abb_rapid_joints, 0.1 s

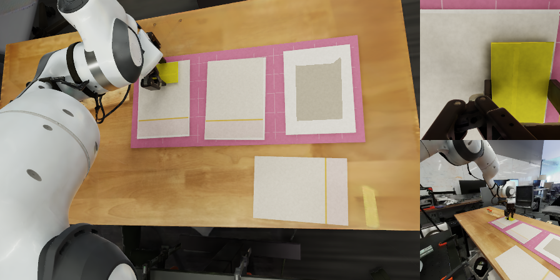R joints 6 55 6 -78 -7 133 101, 723 137 19, 1 2 -100, 100 4 1, 59. Camera 425 -196 706, 15 26 -95, 2 -96 -26
MoveAbsJ [5.8,55.0,6.2,-77.9,-6.6,133.4,101.5], vmax, fine, tool0;
g_MoveTo 59.2;

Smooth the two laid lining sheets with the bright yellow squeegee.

MoveAbsJ [6.7,55.2,5.2,-77.6,-7.4,133.2,102.7], vmax, fine, tool0;
g_MoveTo 18.5;
